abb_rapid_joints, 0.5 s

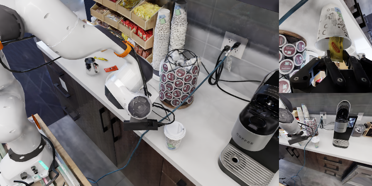R joints -19 3 -13 -144 68 129 -136, 463 -119 137, 46 56 -69, -77 64 1, 35. Camera 13 -649 863, 48 55 -69, 75 -66 0
MoveAbsJ [-18.9,2.7,-12.6,-143.8,68.4,128.7,-136.2], vmax, fine, tool0;
g_MoveTo 35.0;

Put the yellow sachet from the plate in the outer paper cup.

MoveAbsJ [-18.6,6.3,-12.2,-142.9,71.1,130.7,-139.5], vmax, fine, tool0;
g_MoveTo 20.2;
